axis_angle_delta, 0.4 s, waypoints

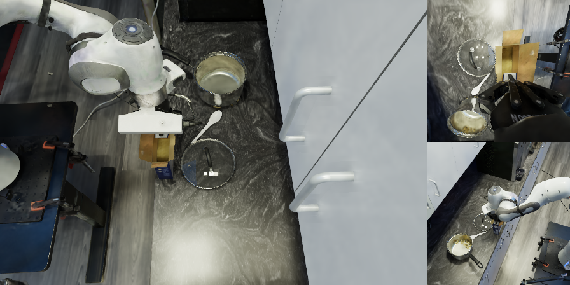R 558 0 141, 0 -5 -100, -100 7 0, 0. Camera 675 -422 880, 3 45 -89, 100 -7 0

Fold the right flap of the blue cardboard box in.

position: -0.1 -0.7 1.3; rotation: 0.85 -0.03 0.53 3.5; gripper: 0.0
